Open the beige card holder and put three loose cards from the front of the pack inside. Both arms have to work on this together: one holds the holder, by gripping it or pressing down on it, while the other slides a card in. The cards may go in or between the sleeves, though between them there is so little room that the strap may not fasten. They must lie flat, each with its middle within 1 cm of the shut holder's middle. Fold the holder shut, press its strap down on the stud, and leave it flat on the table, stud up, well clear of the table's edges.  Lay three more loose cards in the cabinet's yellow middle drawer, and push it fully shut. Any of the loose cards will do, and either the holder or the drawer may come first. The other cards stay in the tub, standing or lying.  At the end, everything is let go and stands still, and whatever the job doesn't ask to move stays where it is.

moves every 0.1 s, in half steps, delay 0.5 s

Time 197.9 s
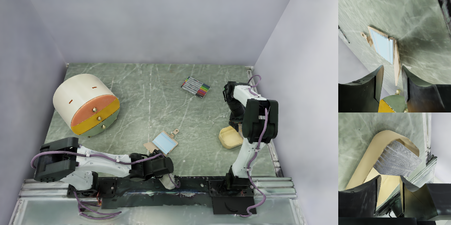C559 R599722361552583482576445465036 L496720326539578549449563441035

hold
R498504500 L500502498500500500494
R498506500498500500500 L500502498500500500494
R498506500 L494506493510500492488
R498506500 L492510490521500481488
R498506500 L489510488531500473488
R498506500 L496500493535498464488
R498506500 L508492498535494462490
R498506500 L512490499529494463492
R498506500 L513492501523492466495
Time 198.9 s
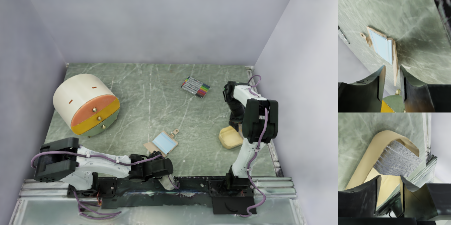C559 R599722361552583482576445465036 L495722325540577550448564443024

R498506500 L508502500519492473495
R498506500 L507500503514494479500
R498506500 L507504503509494486500
R498506500 L504506501504494489500
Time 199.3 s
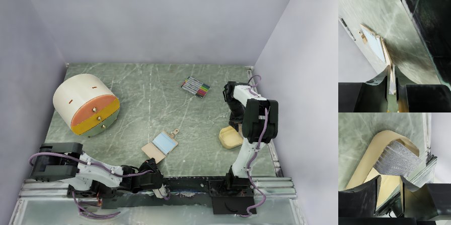C559 R599722361552583482576445465036 L491727322548566558452575454007

R498506500 L504510499501496494504
R498506500 L500514498
R498506500 L497518497
R498506500 L497522497498498500500
